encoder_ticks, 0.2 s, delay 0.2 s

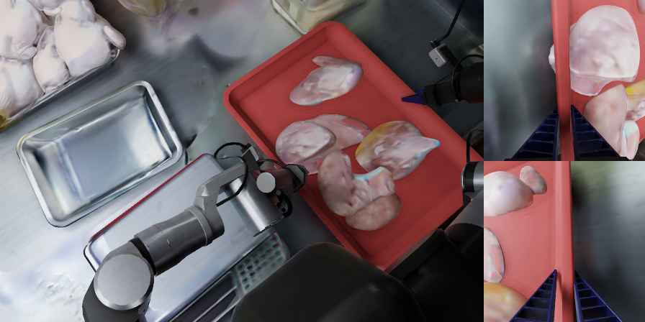R joints -8 -64 -37 -40 -85 86 -144, 293 -623 57, 58 28 -76, 1 -94 -34, 23. L joints -98 13 -89 -82 82 40 -7, 288 -249 63, 7 -53 -84, 1 -85 53, 18. Camera 141 23 1026, 26 -20 -94, -61 -79 0
1960,1325,1624,1592,1077,3030,415,23,937,2192,1039,1113,2981,2506,1965,18

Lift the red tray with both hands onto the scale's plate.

1962,1321,1614,1585,1072,3028,413,0,931,2197,1044,1110,2977,2507,1960,0
